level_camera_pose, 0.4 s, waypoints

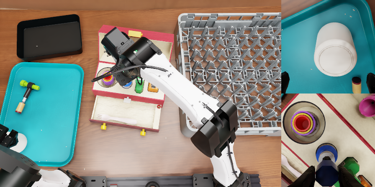R -46 725 327, -18 95 25, 81 0 59, 24. L -449 786 125, 3 100 -5, -91 5 42, 87. Camera 907, 1 94 33, 100 -1 0
R489681332482595525581500559024 L388697281503600495409505542087

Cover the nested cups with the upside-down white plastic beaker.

R489681332482595525581500559020 L386696279500600493408502540088
